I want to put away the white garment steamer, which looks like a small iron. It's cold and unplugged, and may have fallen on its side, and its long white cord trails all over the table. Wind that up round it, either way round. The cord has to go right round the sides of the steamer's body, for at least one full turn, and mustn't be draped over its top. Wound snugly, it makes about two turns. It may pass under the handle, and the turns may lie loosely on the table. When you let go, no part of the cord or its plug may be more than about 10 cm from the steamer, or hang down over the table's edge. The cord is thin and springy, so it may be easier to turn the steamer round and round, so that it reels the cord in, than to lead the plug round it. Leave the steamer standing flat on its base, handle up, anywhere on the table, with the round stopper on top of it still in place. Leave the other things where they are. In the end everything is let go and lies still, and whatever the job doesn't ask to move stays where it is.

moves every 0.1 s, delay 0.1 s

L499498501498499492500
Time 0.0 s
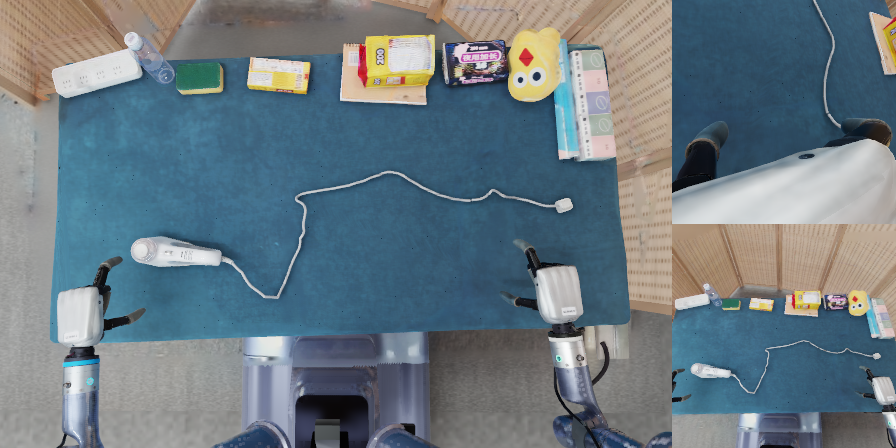C585 R593720248447576539515463592102e615646177 L395714239546578543469469590101e377636171

L497497501497497484500
L493496502496496483500
L492497502495495483500
L492496503495495483500
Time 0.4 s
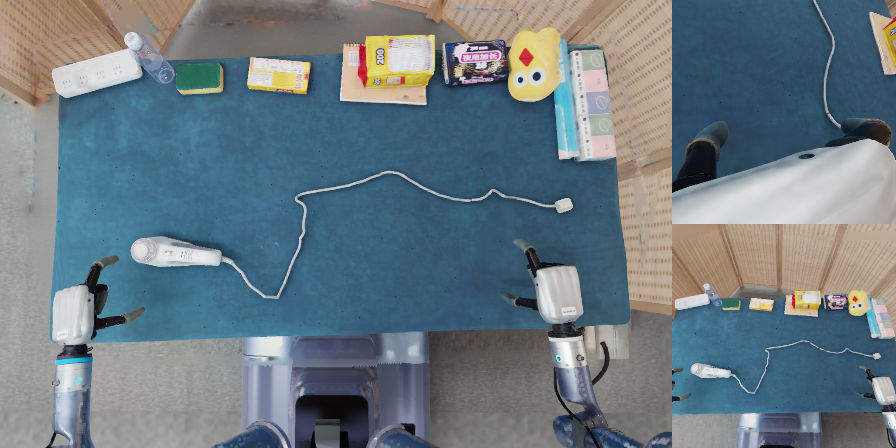C585 R593720248447576539515463592102e615646177 L394712240561566543459481589101e377633172

L492495503495494483500
L490495505496493484500
L490494505496492484500
L491494507496492484500
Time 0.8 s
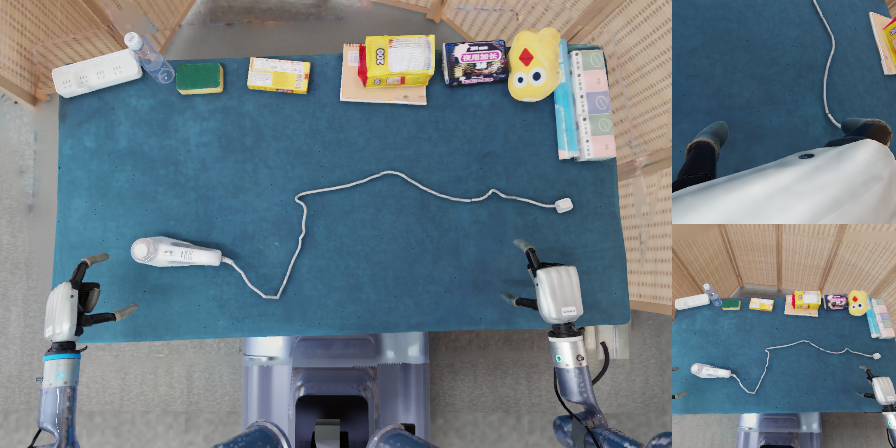C585 R593720248447576539515463592102e615646177 L391710242573551546447499585101e377628174

L491493508496491484500
L490493509496490485500
L489493509496489485500
L490492511497489485500
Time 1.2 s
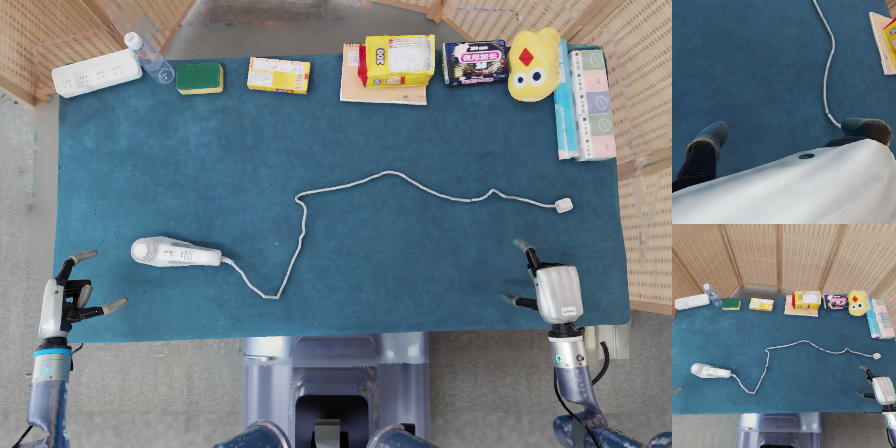C585 R593720248447576539515463592102e615646177 L387707245576535555437517576101e378623176

L490492511498489485500
L489492511498488486500
L489493511498487486500
L489492512498486486500
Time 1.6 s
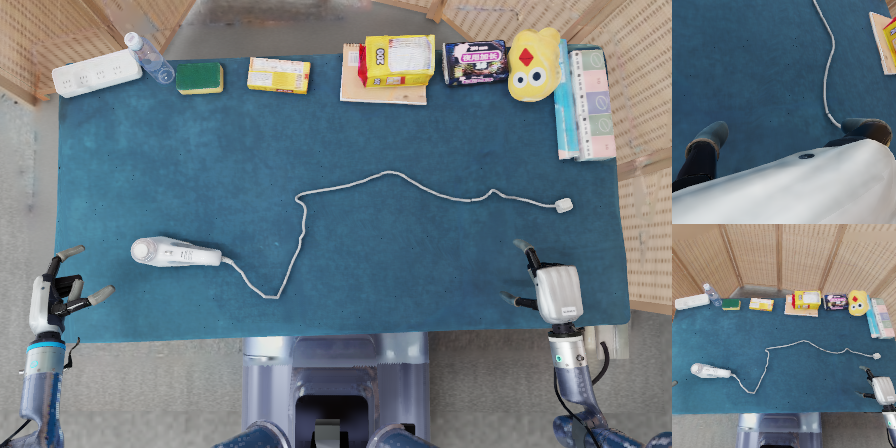C585 R593720248447576539515463592102e615646177 L383704249571520567431534564101e379619178

L489492512499486486500
L489492512499486487500
L489493511499486487500
L489492511500485487500
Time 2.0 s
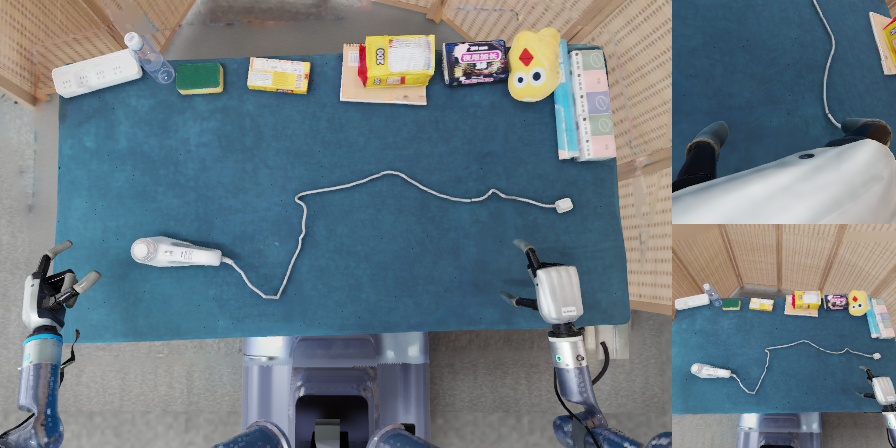C585 R593720248447576539515463592102e615646177 L378701254559508581428550548101e380615180

L489493511501485488500
L489493511501484488500
L488493510501484488500
L489493510502484489500
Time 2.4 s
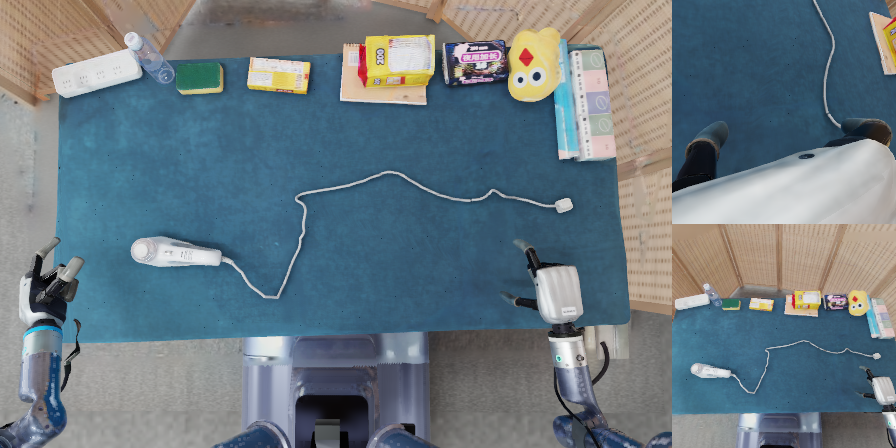C585 R593720248447576539515463592102e615646177 L372699258539498592429562532101e382612183

L489493509502483490500
L489493508503483489500
L489492507504483490500
L489494506503483490500
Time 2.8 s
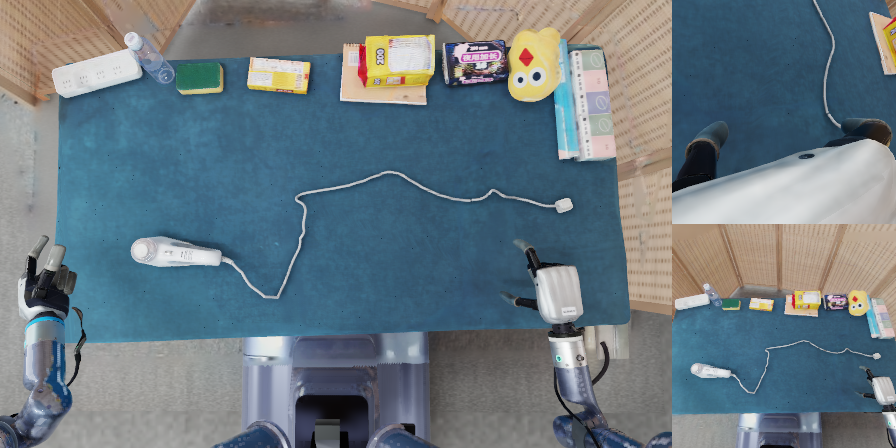C585 R593720248447576539515463592102e615646177 L367696261514490598433572517101e383609187

L490494506504483490500
L490493504504483491500
L490494503504483492500
L490494502505482492500
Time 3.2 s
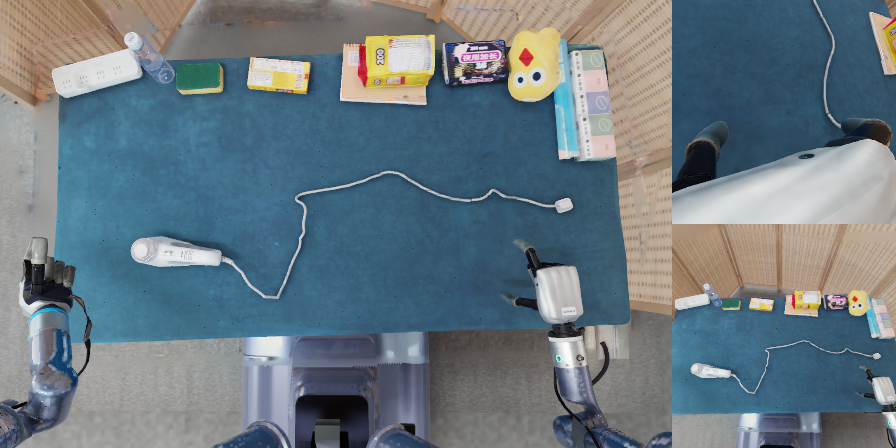C585 R593720248447576539515463592102e615646177 L362694262488485598441580505101e385608191

L491494501505482492500
L493496500505483492500
L493495499506483493500
L493496497506482494500
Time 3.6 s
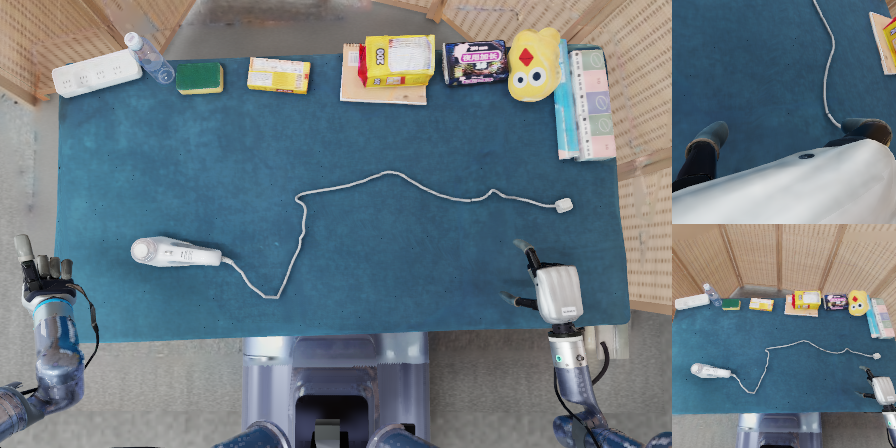C585 R593720248447576539515463592102e615646177 L358692262461480590450587497101e387607195

L494497497506482494500
L495497496506482494500
L495496495506482494500
L496497494507482494500
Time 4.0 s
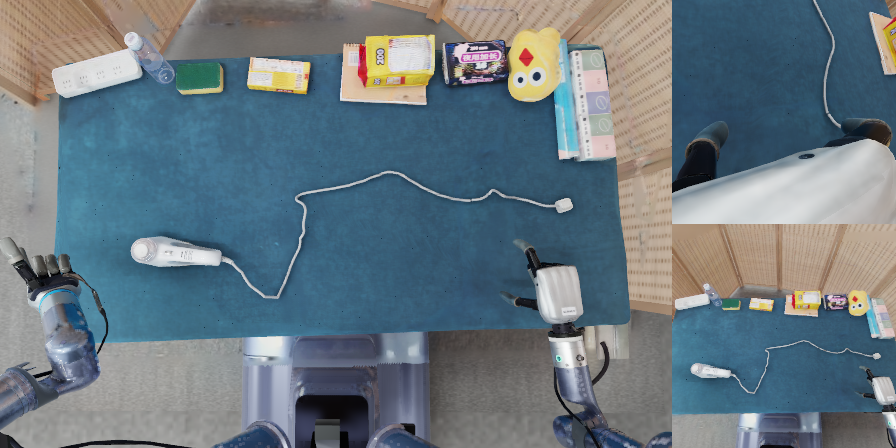C585 R593720248447576539515463592102e615646177 L354690259437478574459591493101e388608199

L497497493507482495500
L498498492507482495500
L499498491507482495500
L500499490507483496500
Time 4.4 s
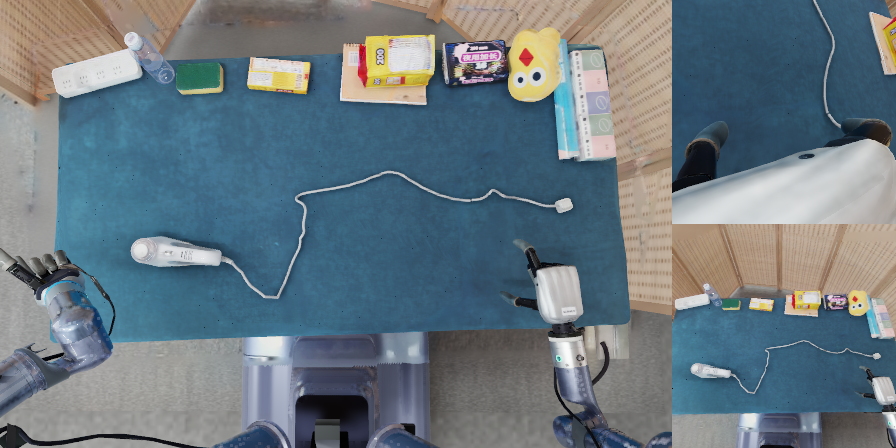C585 R593720248447576539515463592102e615646177 L352689256418476552468595493101e389610203

L501499490507482496500
L503499489507482496500
L504499490508482497500
L504500489507482497500
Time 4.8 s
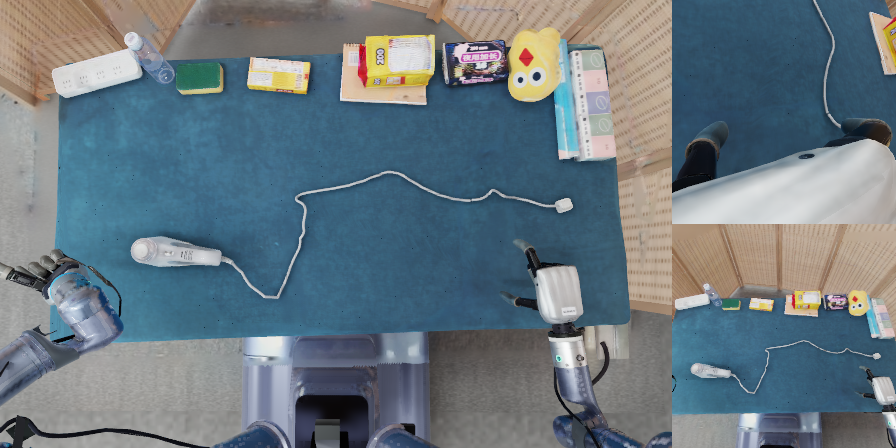C585 R593720248447576539515463592102e615646177 L353688251406477526475597496101e390612206

L505500488507483497500
L506500488507484497500
L506501491506486498500
L506501493505489498500
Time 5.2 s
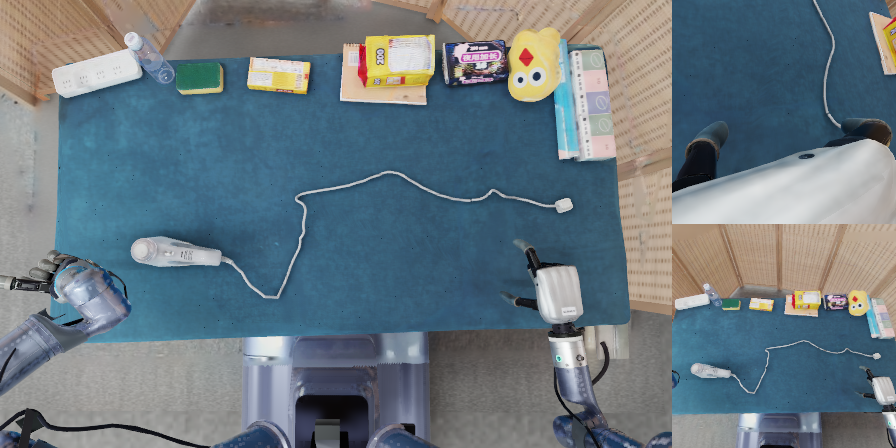C585 R593720248447576539515463592102e615646177 L354688245402479499479598501101e391614209

L505501494503491499500
L504500495503492499500
L505501496503493499500
L505501495503493499500
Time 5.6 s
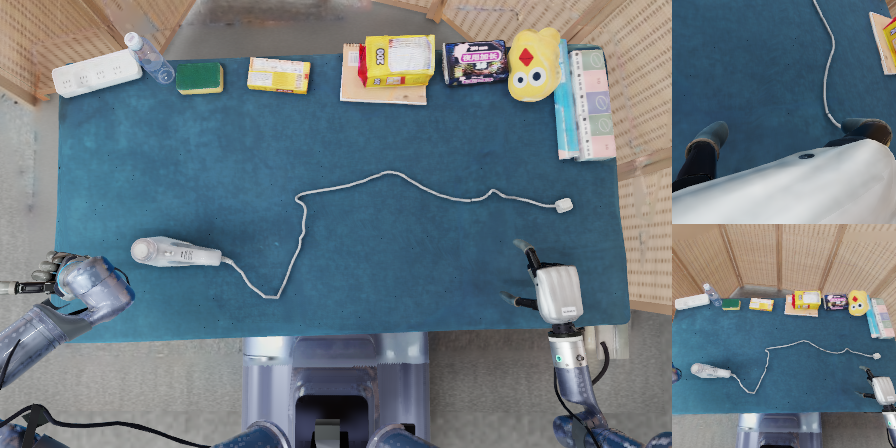C585 R593720248447576539515463592102e615646177 L356688243403481485480598504101e392616211

L505501495503493499500
L503500498502496499500
hold
hold
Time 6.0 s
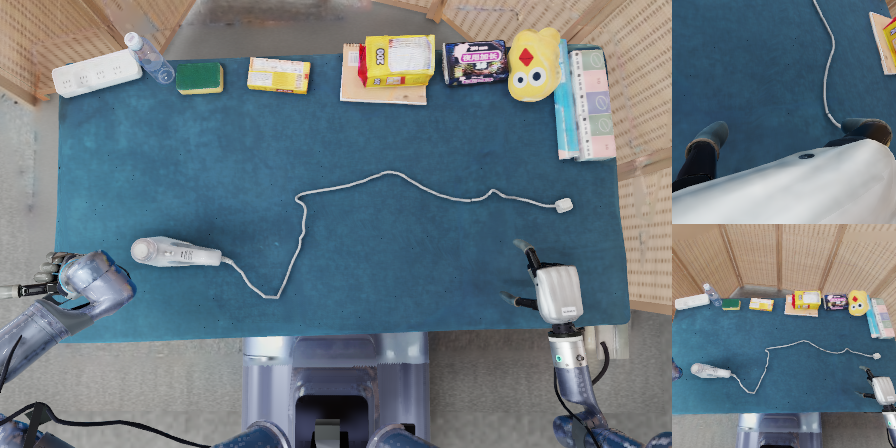C585 R593720248447576539515463592102e615646177 L357688241404482477481598506101e393617212

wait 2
L504501495503492500500
L509501489506485499500
L513503488507482499500
L513503488508482499500
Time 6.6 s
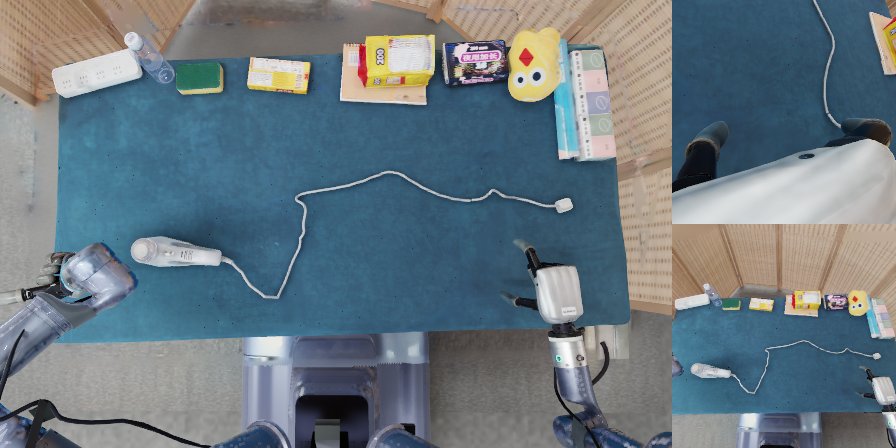C585 R593720248447576539515463592102e615646177 L360689238409485462480598509101e394618214

L514503489508482499495
L515503488507482499495
L516503489507482500500
L517504490507482500500
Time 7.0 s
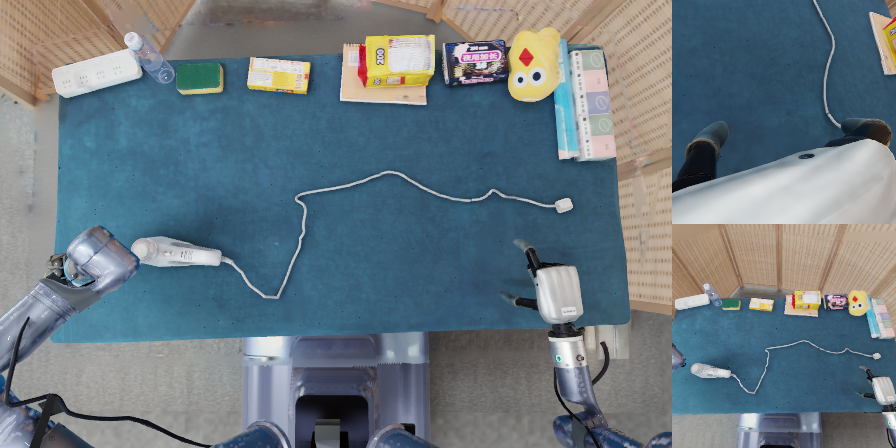C585 R593720248447576539515463592102e615646177 L365690233422491438477596515099e395620217

L517504491507482500500
L518504491507482500500
L519504492507482500495
L519505493507482500495
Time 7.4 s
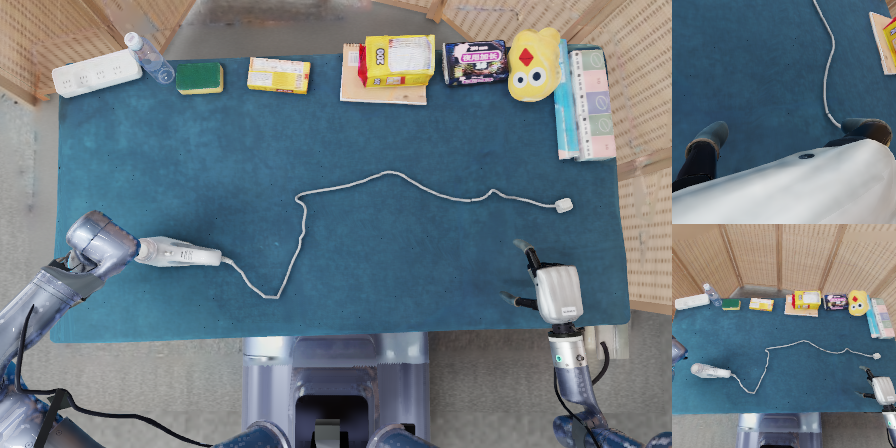C585 R593720248447576539515463592102e615646177 L373691229442499419472594519097e397622219

L519505494506482501500
L519505494506482501500
L520505495506482501500
L520505496506482501500
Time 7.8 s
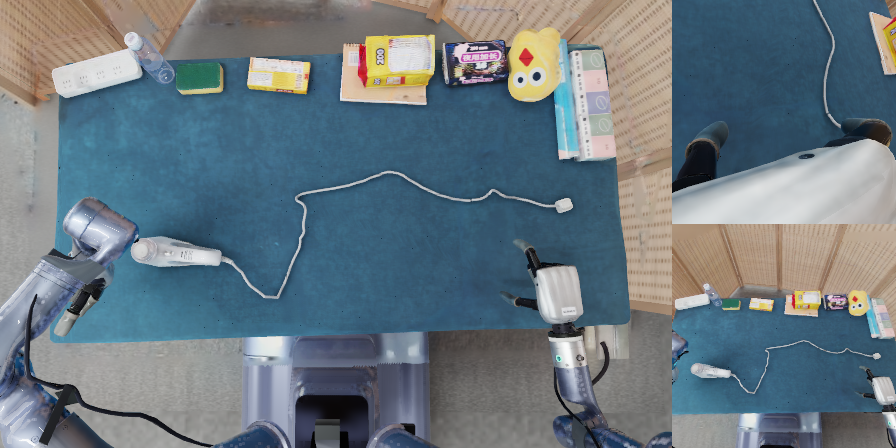C585 R593720248447576539515463592102e615646177 L381693227466507406465592520093e399624221

L521505497506481501494
L521505498505481501494
L520505499505481501500
L521506500505481502500
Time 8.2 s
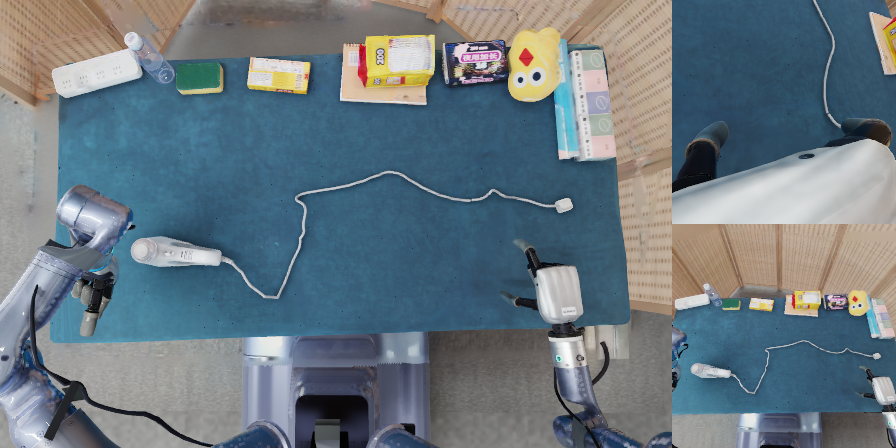C585 R593720248447576539515463592102e615646177 L389695226493516401458589517086e400626223

L520506500505482502496
L520506501504482502500
L519505502504481502500
L520506503504481502500
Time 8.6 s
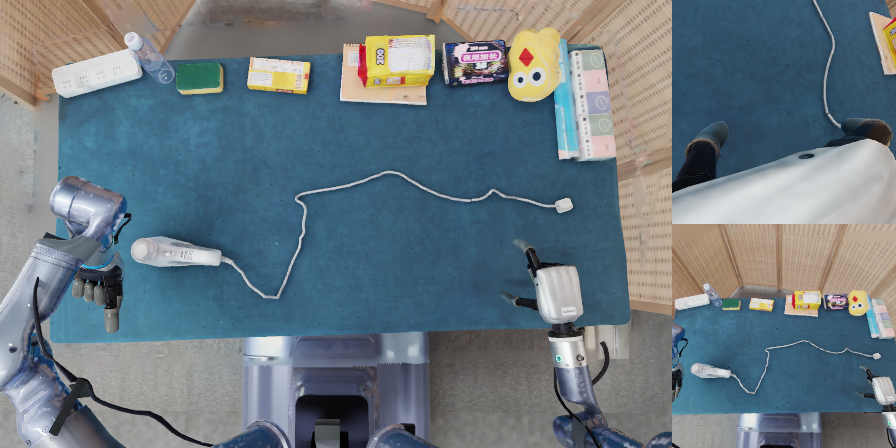C585 R593720248447576539515463592102e615646177 L397698227519523405451586511082e402628224

L519506504503481503496
L518506504503481503500
L518506505503481503500
L517506506502481503500
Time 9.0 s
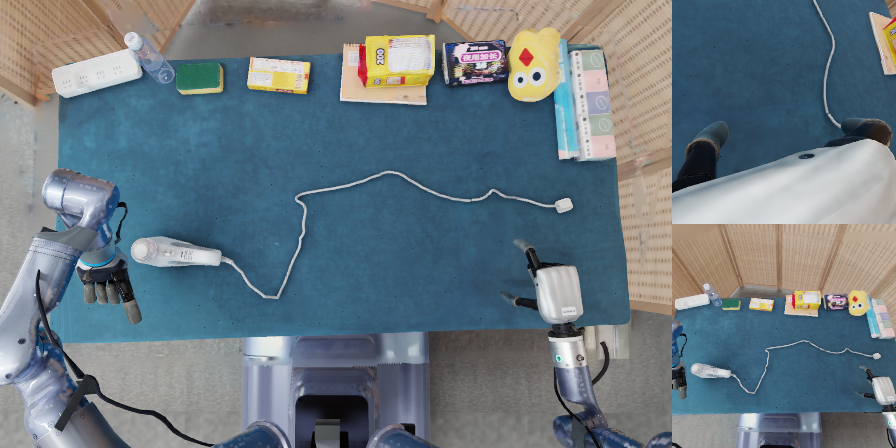C585 R593720248447576539515463592102e615646177 L405700229544530415445583501077e403630225

L516507506503481504496
L515508506504482505500
L513509506505483505500
L513510506506483505500e493494495
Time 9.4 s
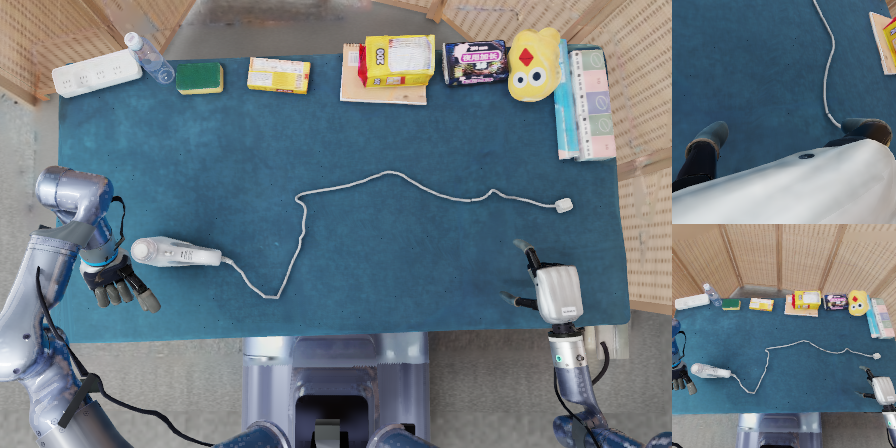C585 R593720248447576539515463592102e615646177 L412703232563538433441580489073e404631226

L511510506506483505496e492493494
L508509506506483506500
L507509507506483506500
L508509508506483505500
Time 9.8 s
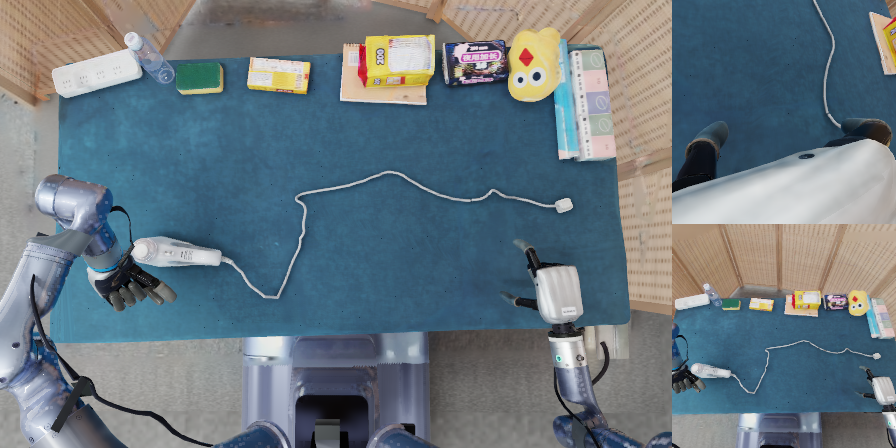C585 R593720248447576539515463592102e615646177 L417708235574549455438576480068e401630223

L507509508506482504500
L506508508506482504500
L504507508505482504495
L504507508505482503495
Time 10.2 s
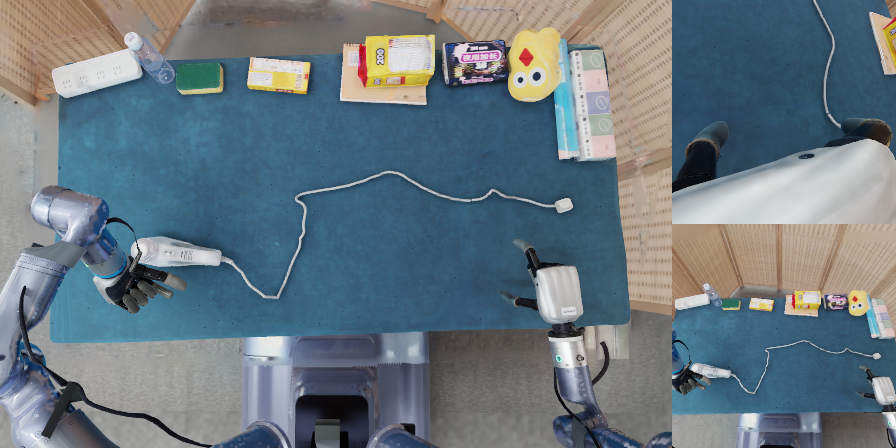C585 R593720248447576539515463592102e615646177 L420711240579558481439573470066e397629220

L502508508504482503500
L502507508504482503500
L501507508504481503500
L500507507504481502500
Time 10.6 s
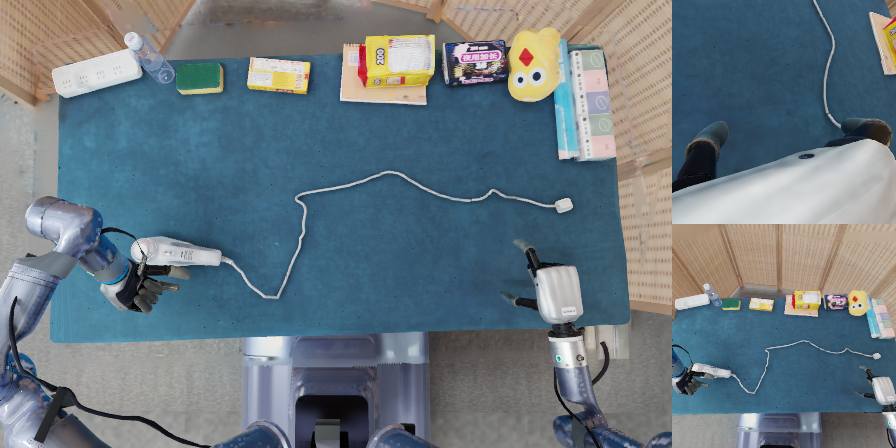C585 R593720248447576539515463592102e615646177 L421715244578562507446572458062e394629217

L498507506503481502500
L498507506502481501500
L497507506502481501500
L497507505502481501500
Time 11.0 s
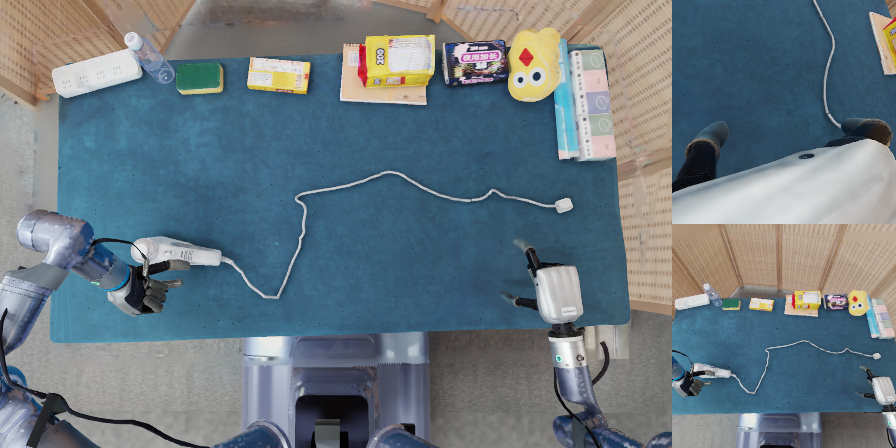C585 R593720248447576539515463592102e615646177 L420718247571564531457573446062e391630213

L496507504501481501500
L495507504500480501500
L494507502499481501500
L495506501499485500500
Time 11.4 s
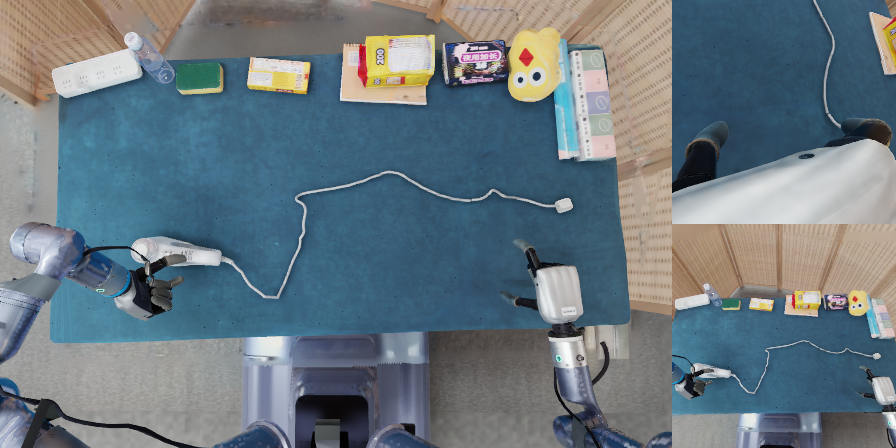C585 R593720248447576539515463592102e615646177 L418721249557565550473573437062e388631210

L496505501500488500500
L497506500500489500500
L497506499499489500500
L496505499498489500500
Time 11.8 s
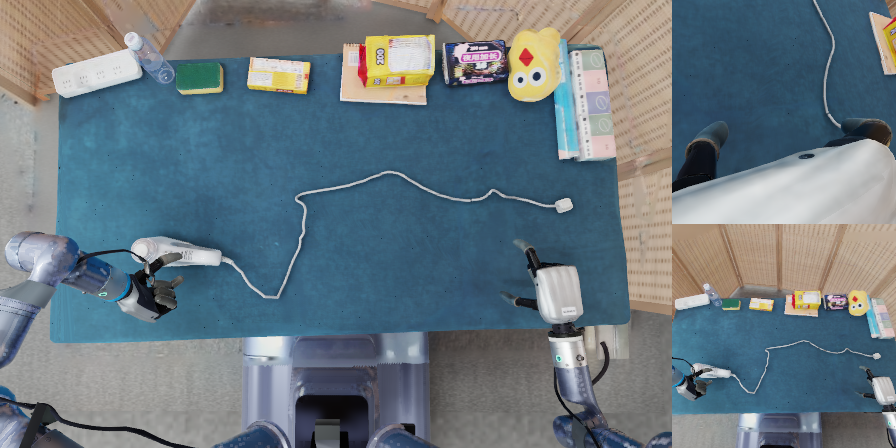C585 R593720248447576539515463592102e615646177 L416723249547566559484572432062e387632207

L498505499498491499500
L499503499499496499500e498507496
hold
hold
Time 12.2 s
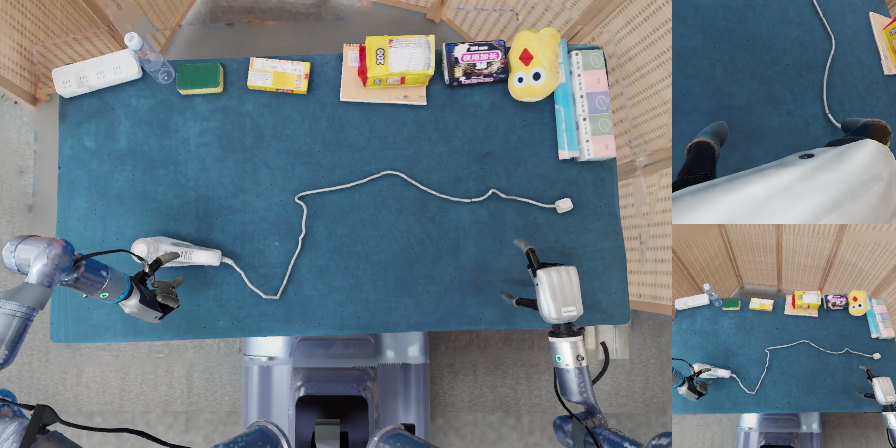C585 R593720248447576539515463592102e615646177 L415724249542566562491571430062e386633206

hold
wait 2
L501513503
L502523505
L504520505
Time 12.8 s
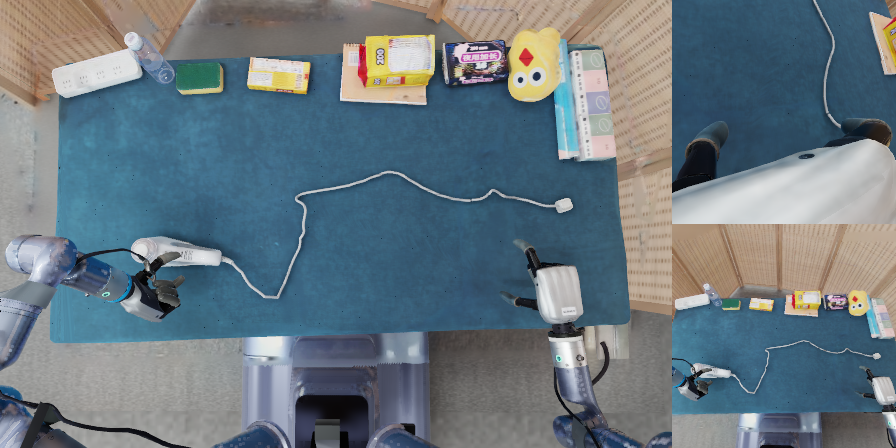C585 R593720248447576539515463592102e615646177 L415727250541566562492571430062e387636207

L505514507500500500493
L505512509501500500493
L505509508
L504507507500500500496
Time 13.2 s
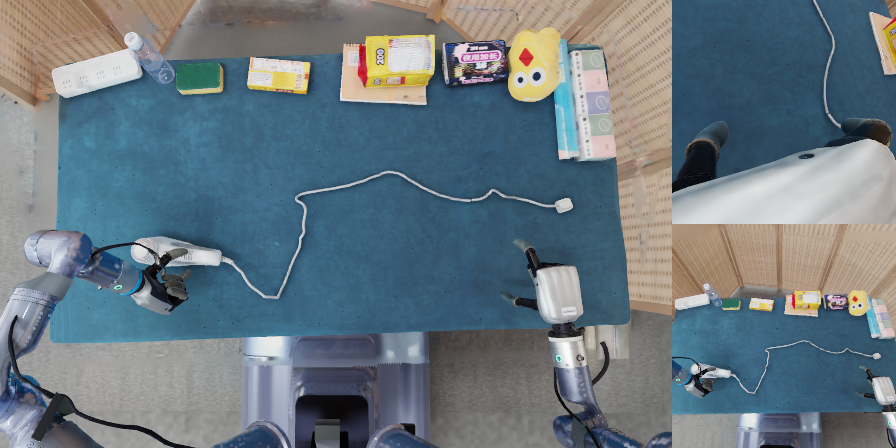C585 R593720248447576539515463592102e615646177 L416733253541566563492571430054e389640210

L504506507
L504505506
L503504504
L503503504500501500495
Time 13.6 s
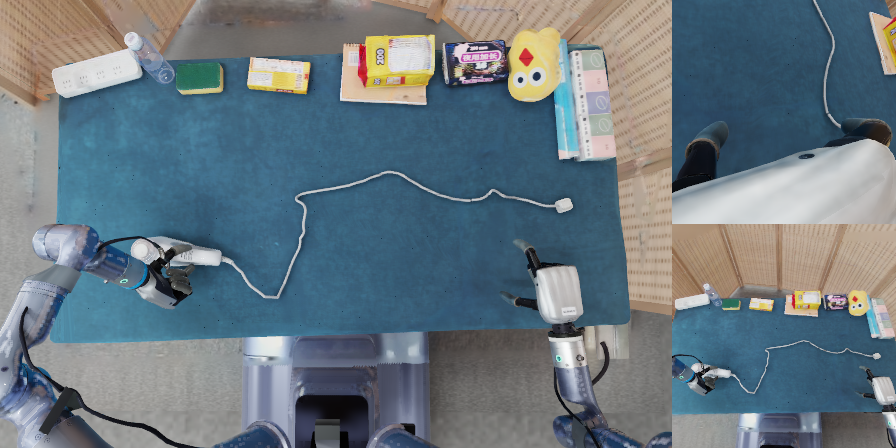C585 R593720248447576539515463592102e615646177 L418735255541566563492571430049e391642212

L503503505500501500495
L502502504
L502502503500500500493
L502502502500500500493
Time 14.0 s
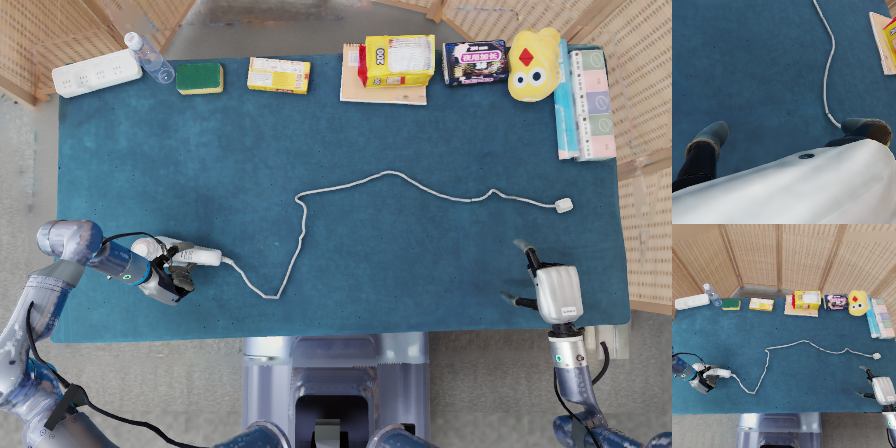C585 R593720248447576539515463592102e615646177 L418736257541566563492571430041e392643214

L502501502500501500465
L501500501500501500468
L501500501500501500477
L501500501500500500477
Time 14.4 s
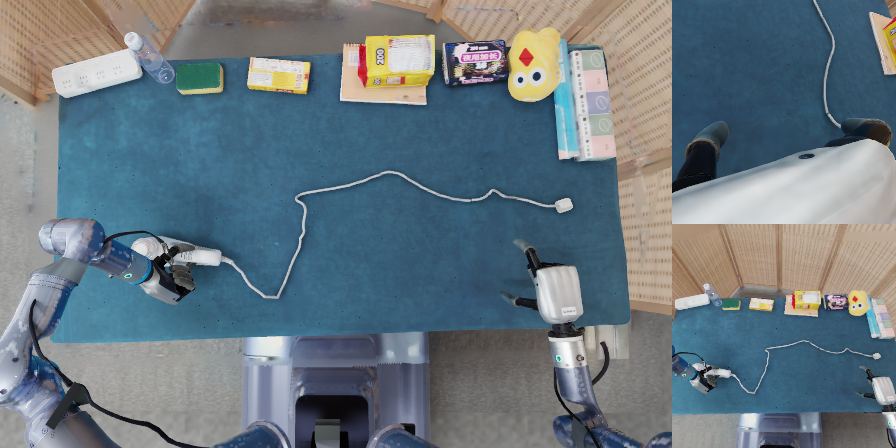C585 R593720248447576539515463592102e615646177 L419737257541566563492571430030e393644214

L501499501500500500477
hold
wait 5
L499499493500508500490
L498499485500517500490
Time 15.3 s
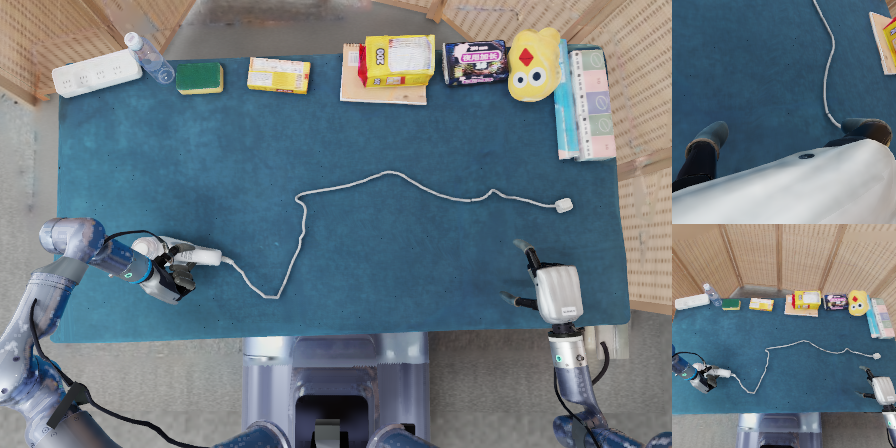C585 R593720248447576539515463592102e615646177 L419737257543566562491571430030e393644214

L496499482500519501490
L494499482500519501490
L494500483500519501490
L494500484500519501490
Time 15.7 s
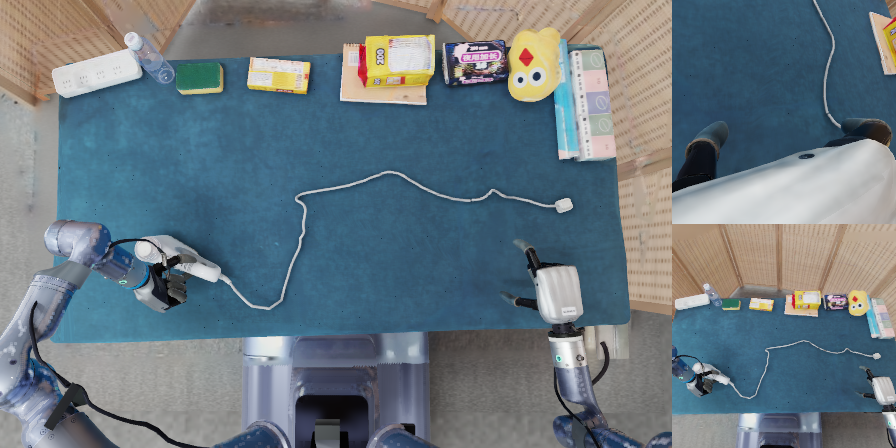C585 R593720248447576539515463592102e615646177 L419736250558566548472571436030e392642214

L494500485500519501490
L494499486500519501490
L494499487500519501490
L494499488500519500490
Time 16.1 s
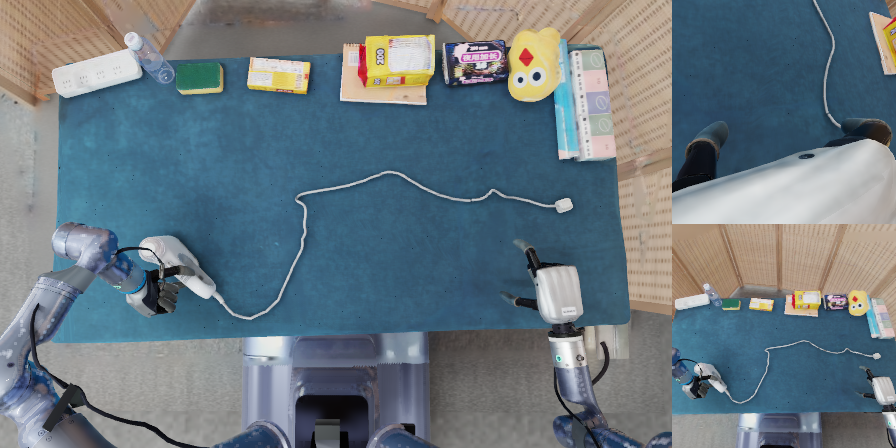C585 R593720248447576539515463592102e615646177 L418736244569566529455571446030e392641214

L494500490500519500490
L494500491500519501490
L495499492500519501490
L494499493500520501490
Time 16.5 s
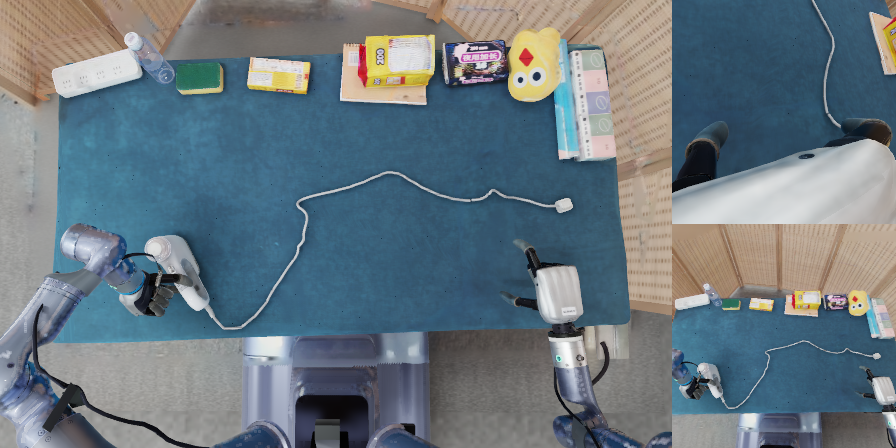C585 R593720248447576539515463592102e615646177 L416737239575566509442571461029e392640214

L493500495501520501490
L493500496501519500490
L494499497500519500490
L493499498500519501490
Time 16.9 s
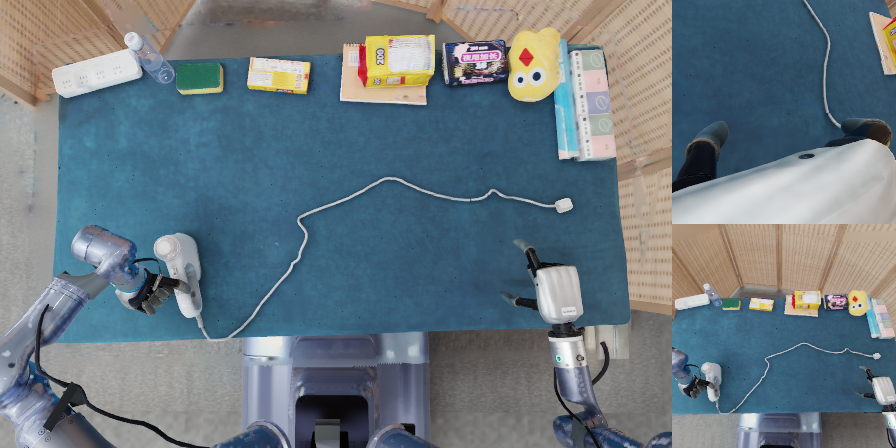C585 R593720248447576539515463592102e615646177 L414737237574566487433572479029e393639215

L494499500500520501490
L493499501500520501490e501503501
L494500503501519501490e501503501
L496500502500519500490
